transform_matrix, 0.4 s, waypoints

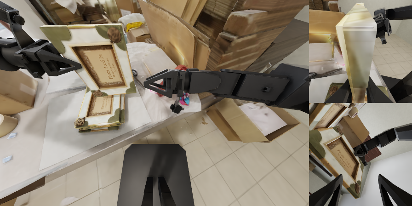R 401 37 245, -2 100 -3, -80 0 60, 59. L 458 257 265, 12 -96 -26, -98 -15 12, 20. Base. Camera 217 24 438, 50 -1 -86, 0 -100 2
right matrix: -0.596 -0.803 -0.020 0.401 -0.039 0.005 0.999 0.037 -0.802 0.596 -0.035 0.245; gripper: 0.059
left matrix: 0.157 -0.981 0.118 0.458 -0.239 -0.154 -0.959 0.257 0.958 0.122 -0.258 0.265; gripper: 0.020
base: 0.000 0.000 0.000

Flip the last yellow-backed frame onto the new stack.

right matrix: -0.388 -0.904 -0.179 0.406 -0.066 -0.166 0.984 0.062 -0.919 0.394 0.004 0.239; gripper: 0.060
left matrix: 0.309 -0.948 0.076 0.424 -0.223 -0.150 -0.963 0.255 0.925 0.281 -0.257 0.270; gripper: 0.005
